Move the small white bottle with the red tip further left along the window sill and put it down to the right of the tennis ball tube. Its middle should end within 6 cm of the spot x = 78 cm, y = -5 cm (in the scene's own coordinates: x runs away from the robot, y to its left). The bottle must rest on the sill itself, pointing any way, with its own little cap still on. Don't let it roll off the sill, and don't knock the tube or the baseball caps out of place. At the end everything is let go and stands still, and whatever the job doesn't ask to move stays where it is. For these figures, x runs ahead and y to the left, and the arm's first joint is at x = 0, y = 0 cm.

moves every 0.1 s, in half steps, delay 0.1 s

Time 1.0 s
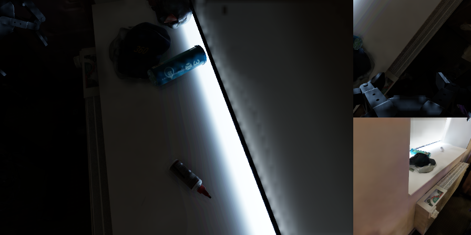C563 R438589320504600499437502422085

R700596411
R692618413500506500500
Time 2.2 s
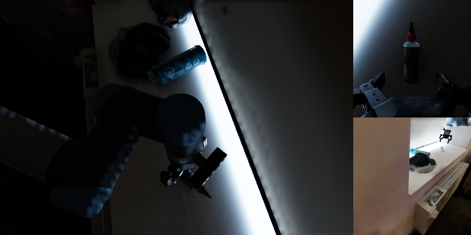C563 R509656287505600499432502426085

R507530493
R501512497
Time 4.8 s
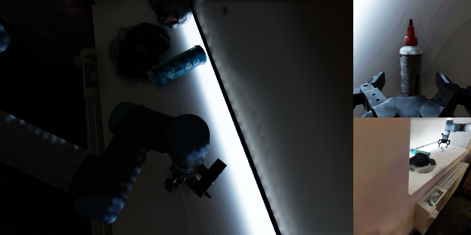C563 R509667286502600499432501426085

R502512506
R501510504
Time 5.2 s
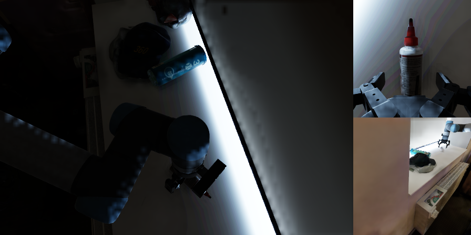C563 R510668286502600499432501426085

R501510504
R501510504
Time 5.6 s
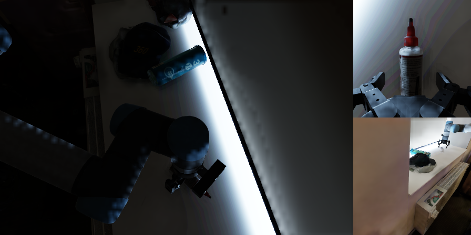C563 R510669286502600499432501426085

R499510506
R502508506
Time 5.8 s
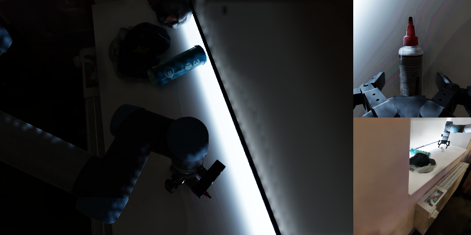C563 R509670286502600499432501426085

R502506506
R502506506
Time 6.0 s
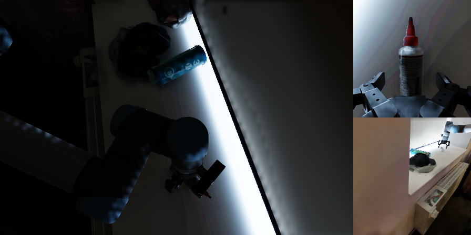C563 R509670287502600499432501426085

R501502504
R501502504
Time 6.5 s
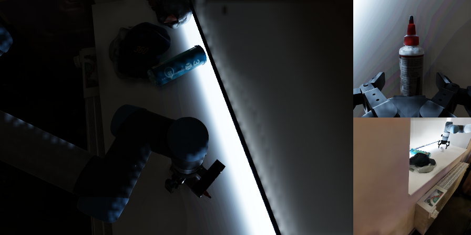C563 R510670287502600499432501426085

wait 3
R500502500500500500460
R500502500500500500460
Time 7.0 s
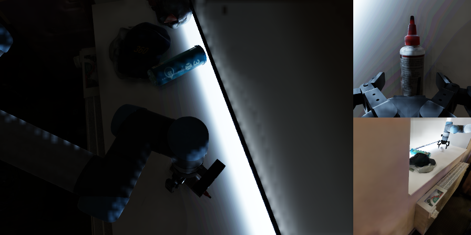C563 R510670287502600499432501426085

R500500500500500500460
R500500500500500500460
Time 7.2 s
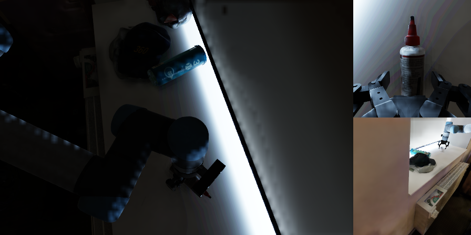C563 R510670287502600499432501426055

R500500500500500500471
R500500500500500500481
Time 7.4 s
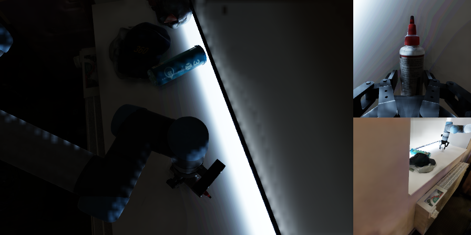C563 R510670287502600499432501426037

R498500501500500500488
R498498501500500500488
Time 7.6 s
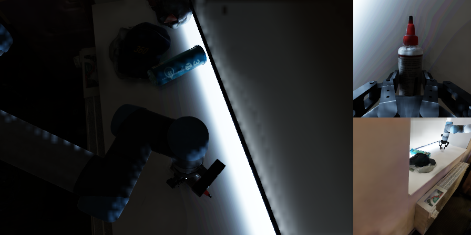C563 R510670287502600499432501426037

R500498500500500500488
R498498501
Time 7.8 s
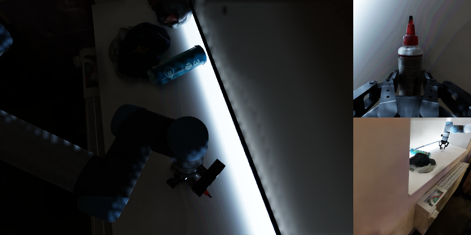C563 R510670287502600499432501426037

R500498500
hold
hold
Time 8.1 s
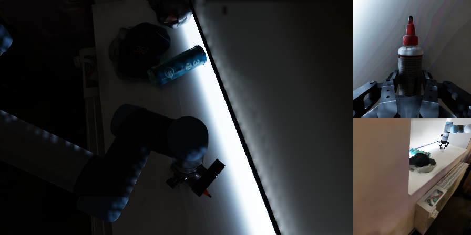C563 R509670287502600499432501426037

R499476503
R498454504
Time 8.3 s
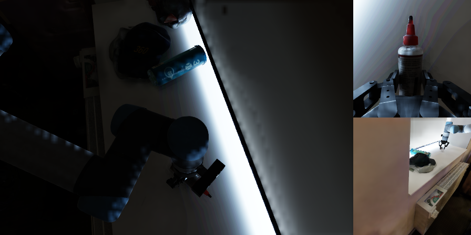C563 R509670287502600500432501426037

R496434515
R494428523
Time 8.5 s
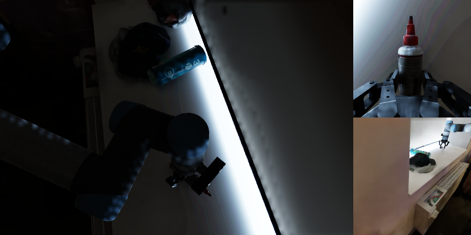C563 R509665288501600500432501426037

R496448519
R500472507
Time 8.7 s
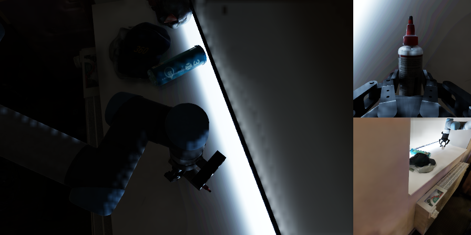C563 R508660291502600500433501426037

R502490499
R502490499
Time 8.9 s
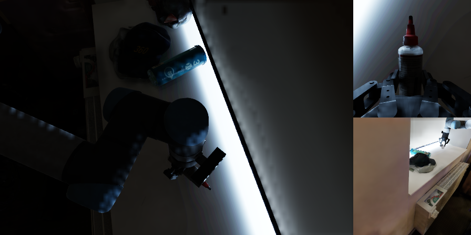C563 R508660291502600500433501426037

R502492499
R503490498
R502492499
R502494499
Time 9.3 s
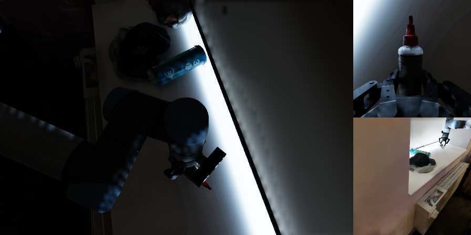C563 R508659291502600500432501426037

hold
hold
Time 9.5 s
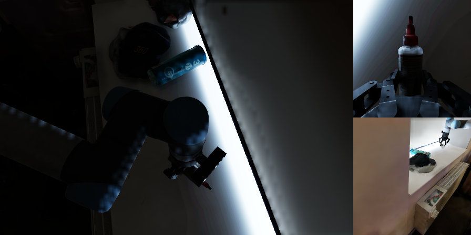C563 R508659291502600499432501426037

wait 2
R497502514
R491508552
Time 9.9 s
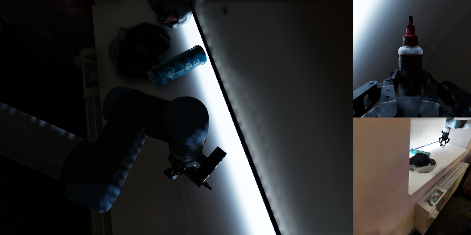C563 R508659291502600499432501426037

R477516605
R460522652
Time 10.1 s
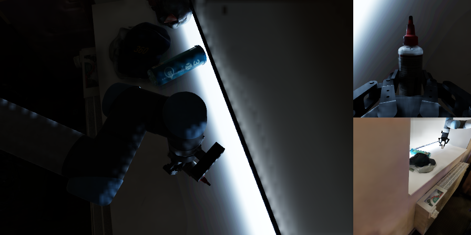C563 R507660299502600500432501426037

R441524677
R425526681
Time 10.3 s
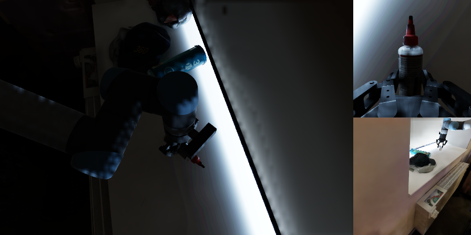C563 R502663315502600500432501426037

R415526666
R421520633
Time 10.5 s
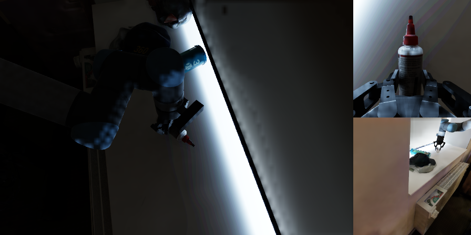C563 R494665331502600500432501426037

R443514584
R473506538
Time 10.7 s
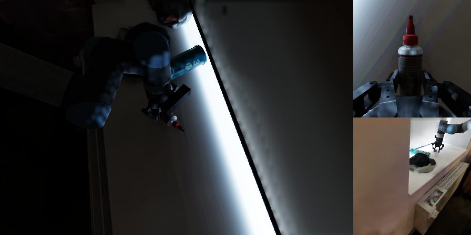C563 R488667340502600500432501426037

R492502510
hold
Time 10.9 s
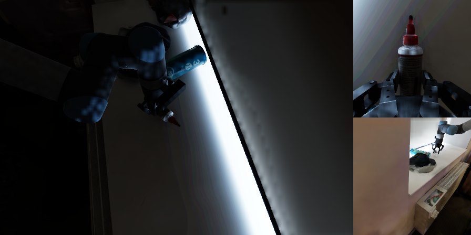C563 R487667342502600500432501426037

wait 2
R498504501
R500506500
R500508500
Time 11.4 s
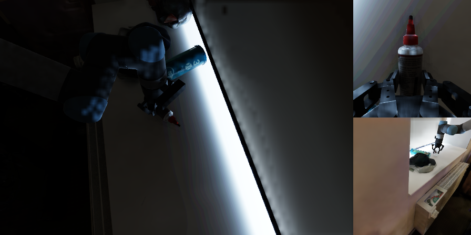C563 R487667342502600499432501426037

R500510500
R498512501
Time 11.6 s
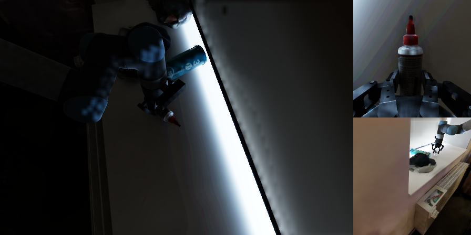C563 R487667342503600499432501426037

R497514499
R497514499
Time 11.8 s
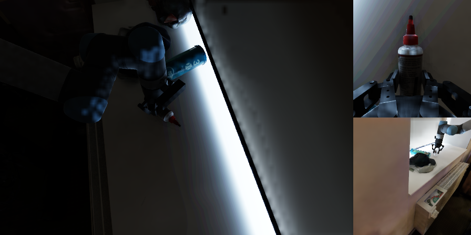C563 R487667342503600499432501426037

R497516499
R497516499
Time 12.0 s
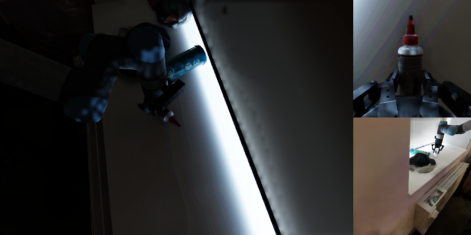C563 R487667342503600499432501426037

R497518499
R497518499
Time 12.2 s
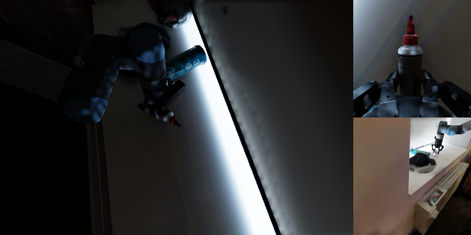C563 R487668342503600499432501426037

R497518499
R497518499
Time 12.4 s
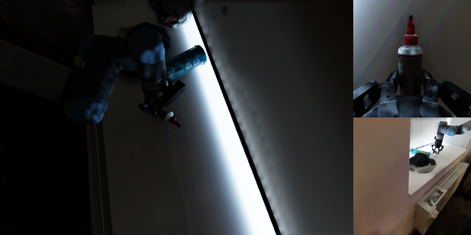C563 R488668342503600499432501426037

R496518501
R496516501
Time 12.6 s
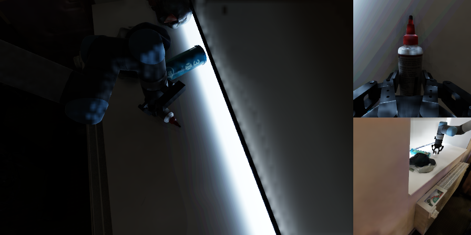C563 R488669342503600499432501426037

R496512501
R497512499
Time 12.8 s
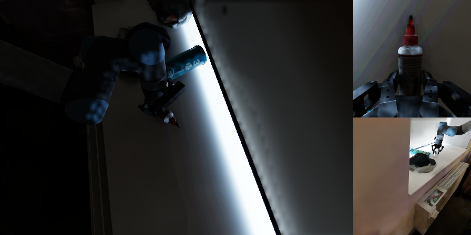C563 R487669342503600499432501426037

R497512499
R497508499
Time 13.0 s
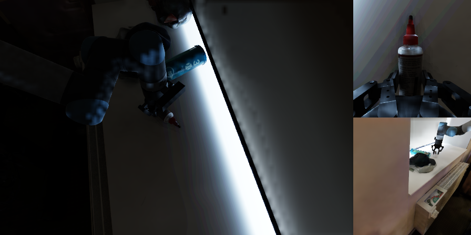C563 R487670342502600499432501426037

hold
hold
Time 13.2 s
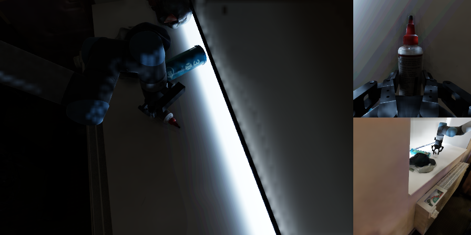C563 R487670342502600499432501426037

R500500500500500500540
R500500500500500500540
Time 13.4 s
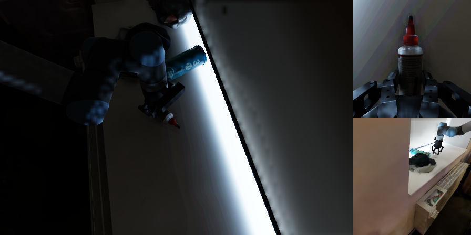C563 R487670342502600499432501426037

R500496500500500500540
R500494500500500500537
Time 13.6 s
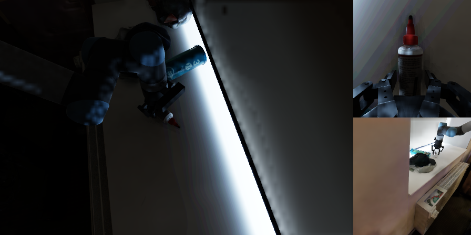C563 R487670342502600499432501426059

R500452500500500500525
R502410499500500500513
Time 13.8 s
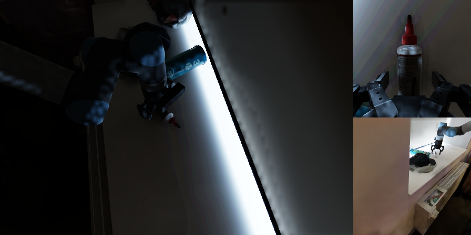C563 R487669342502600500432501426084

R492376498
R483374500
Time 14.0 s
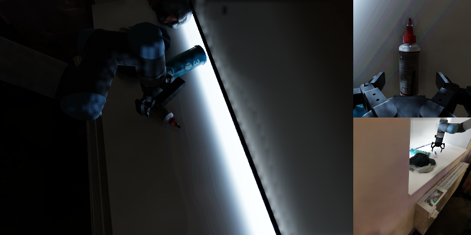C563 R486659342501600500432500426085

R486414497
R496458498
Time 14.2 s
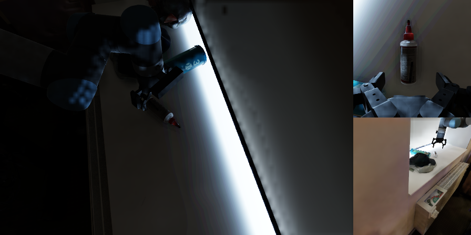C563 R484650342501600500433501426085

R502490496
R503492498
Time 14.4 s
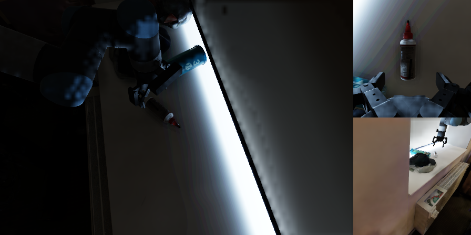C563 R484649342501600500433501426085

R503492498
R502494499
R499496498
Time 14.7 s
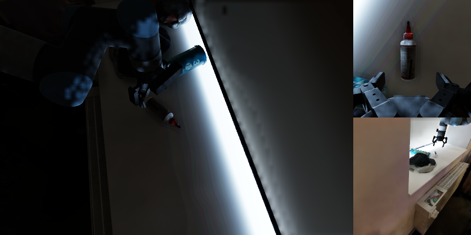C563 R485649342502600499433501426085

R499496498
hold
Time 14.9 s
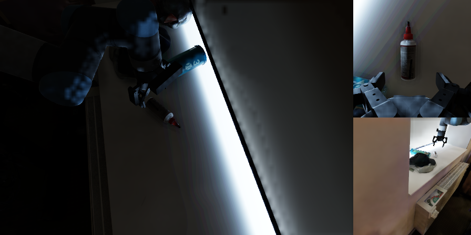C563 R485649342502600499432501426085

hold
hold
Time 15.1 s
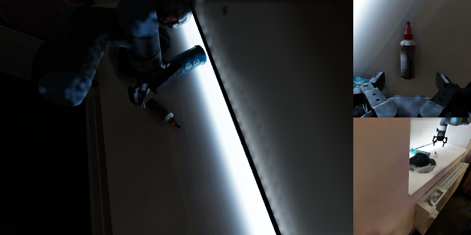C563 R485649342502600499432501426085

hold
hold
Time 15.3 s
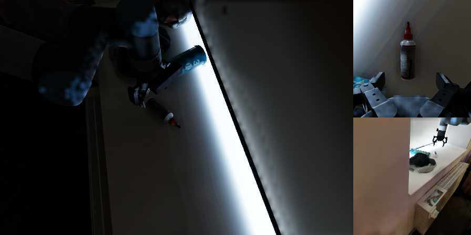C563 R485648342502600499432501426085

hold
hold
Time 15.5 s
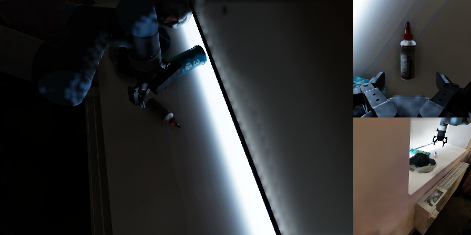C563 R485648342502600499432501426085

hold
hold
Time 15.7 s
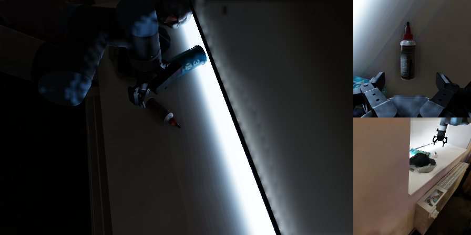C563 R485648341502600499432501426085

hold
hold
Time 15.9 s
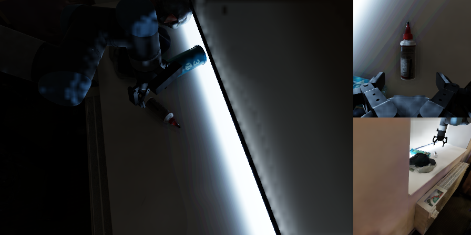C563 R485648341502600499432501426085

hold
hold
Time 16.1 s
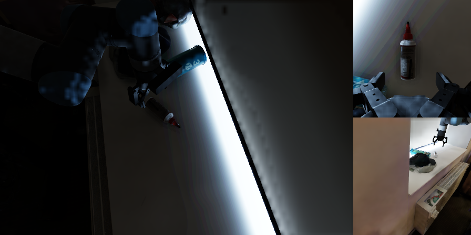C563 R485648341502600499432501426085

done
